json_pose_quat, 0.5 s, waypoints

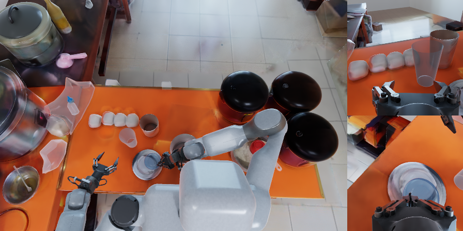R 233 146 70, -11 59 -80, 86 46 22, 4. L 269 401 125, 85 -25 -46, -30 -95 -4, 86. Camera 4 50 1290, 40 1 -92, 3 -100 0
{"right": {"position": [0.233, 0.146, 0.070], "rotation": [0.199, -0.461, -0.830, -0.244], "gripper": 0.004}, "left": {"position": [0.269, 0.401, 0.125], "rotation": [0.064, 0.844, -0.141, 0.514], "gripper": 0.086}}

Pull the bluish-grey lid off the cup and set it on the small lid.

{"right": {"position": [0.226, 0.162, 0.071], "rotation": [0.200, -0.459, -0.830, -0.246], "gripper": 0.000}, "left": {"position": [0.270, 0.400, 0.125], "rotation": [0.065, 0.845, -0.139, 0.512], "gripper": 0.087}}
